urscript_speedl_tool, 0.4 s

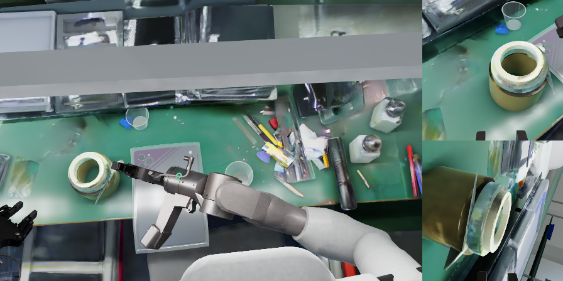R -201 957 205, -85 43 31, -44 -90 5, 19. L -387 920 104, 40 61 68, 86 0 -51, 29. Camera 1089, 0 96 27, 100 0 0

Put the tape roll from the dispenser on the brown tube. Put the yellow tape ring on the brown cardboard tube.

speedl(in_tool([-0.023, 0.021, -0.067, 0.00, 0.00, -0.01]), a=5) # right
rq_move(190) # right
speedl(in_tool([0.000, 0.000, 0.000, 0.00, 0.00, 0.00]), a=5) # left
rq_move(148) # left
